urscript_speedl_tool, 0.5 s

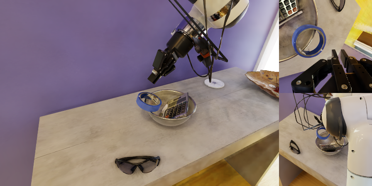R 42 247 479, -63 71 -32, -43 -66 -62, 14. Camera 439, -1 53 84, 100 2 0

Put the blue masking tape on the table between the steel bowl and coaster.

speedl(in_tool([0.003, -0.005, 0.037, 0.44, 0.06, 0.03]), a=5)
rq_move(201)
